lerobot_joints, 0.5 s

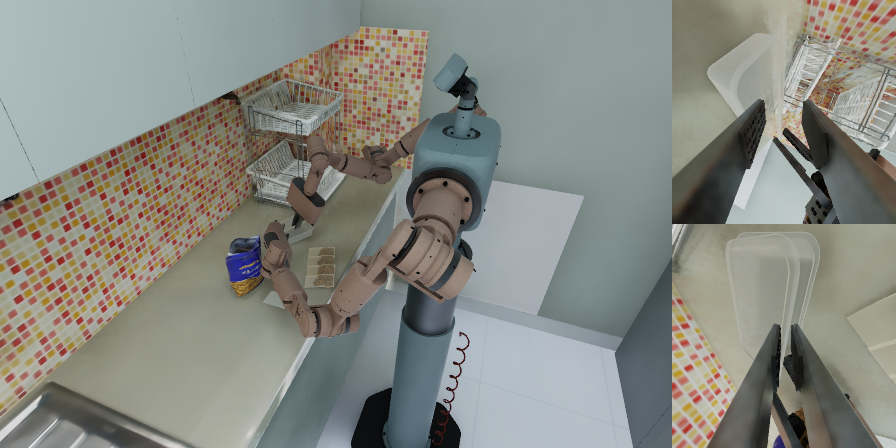R joints -42 102 53 -73 0 106 147, 538 -110 93, 38 -13 -91, -86 32 -40, 9. L joints -117 -94 137 -65 -82 26 -40, 570 -65 82, 37 -90 -24, 37 -9 92, 34. Camera -70 995 951, 31 -76 -56, -93 -38 0
{"right_j1.pos": -41.7, "right_j2.pos": 102.3, "right_j3.pos": 53.1, "right_j4.pos": -73.1, "right_j5.pos": -0.1, "right_j6.pos": 105.6, "right_j7.pos": 147.0, "right_grip.pos": 11, "left_j1.pos": -116.6, "left_j2.pos": -93.6, "left_j3.pos": 137.3, "left_j4.pos": -65.4, "left_j5.pos": -81.6, "left_j6.pos": 25.9, "left_j7.pos": -39.7, "left_grip.pos": 42}

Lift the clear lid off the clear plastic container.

{"right_j1.pos": -41.7, "right_j2.pos": 102.3, "right_j3.pos": 53.1, "right_j4.pos": -73.1, "right_j5.pos": -0.1, "right_j6.pos": 105.6, "right_j7.pos": 147.0, "right_grip.pos": 6, "left_j1.pos": -114.9, "left_j2.pos": -92.5, "left_j3.pos": 143.1, "left_j4.pos": -68.7, "left_j5.pos": -71.9, "left_j6.pos": 17.3, "left_j7.pos": -49.9, "left_grip.pos": 37}
